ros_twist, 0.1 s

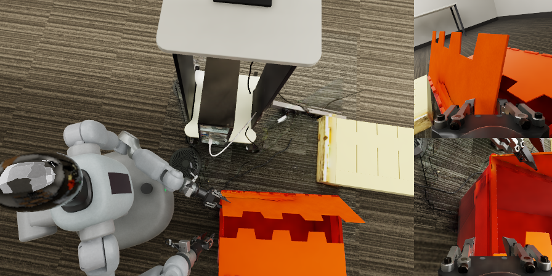R 384 -291 368, 52 22 -83, 85 -23 47, 42. L 499 -175 406, 77 -56 -31, -64 -72 -28, 30. Camera 404 -132 1655, 6 24 -97, 97 -23 0

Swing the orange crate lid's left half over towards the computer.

right_twist: {linear: {x: -0.051, y: 0.001, z: 0.042}, angular: {x: 0.71, y: 0.11, z: -0.27}}
right_gripper: {position: 0.042}
left_twist: {linear: {x: 0.034, y: 0.127, z: 0.050}, angular: {x: -0.51, y: 0.31, z: 0.30}}
left_gripper: {position: 0.028}
